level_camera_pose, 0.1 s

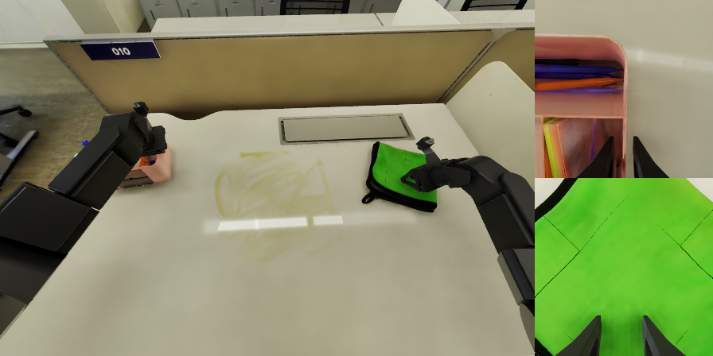R 436 545 310, -16 90 41, 93 0 37, 31. L -330 497 382, -6 94 34, 98 -1 20, 14. Base. Camera 581, 0 87 50, 100 0 0
R609636327484590541593500537031 L417624346494594534598499520014 B500500500

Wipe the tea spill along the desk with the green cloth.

R609638327484590540593500536000 L417619343494594532598499521020
